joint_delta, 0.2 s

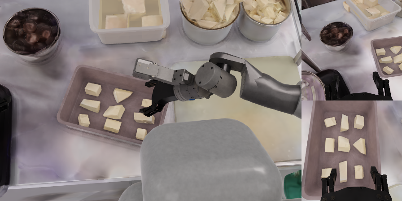R joints 65 36 -81 -109 61 51 6, 386 69 114, 22 60 -77, 96 -26 7, 71. L joints 24 43 -57 -118 -15 58 -71, 360 439 233, 76 -31 -57, -37 -93 1, 72. Camera -32 81 1051, 40 -2 -92, -6 -100 0

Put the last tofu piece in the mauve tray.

R506575496457486480536501
